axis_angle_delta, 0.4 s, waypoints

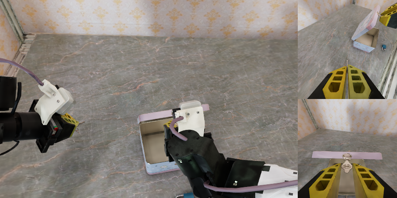R 247 -54 168, 90 26 -35, 28 -96 1, 22. L 231 193 170, 50 -60 -62, -77 -64 0, 0. Camera -98 -19 697, 62 6 -78, 7 -100 -2

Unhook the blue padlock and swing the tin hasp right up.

right position: 3.8 1.1 1.8; rotation: -0.32 0.95 0.05 15.9; gripper: 1.8
left position: 0.1 -0.1 0.0; rotation: -0.47 0.22 0.86 0.5; gripper: 0.0
